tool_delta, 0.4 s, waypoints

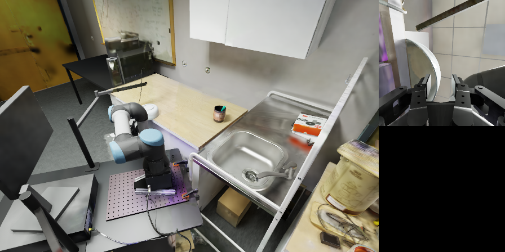R -424 865 1220, 30 -92 26, -62 -39 -68, 34. Camera 833, 0 60 80, 100 0 0

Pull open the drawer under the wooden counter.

R585547498564495490501
